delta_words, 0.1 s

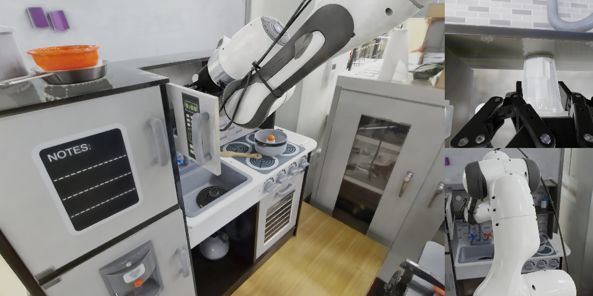R -109 206 690, -62 53 57, -68 0 -73, 50. Camera 458, -1 49 87, 100 3 0

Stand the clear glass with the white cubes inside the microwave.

R down 1 near 1 tipaway 0 open 20
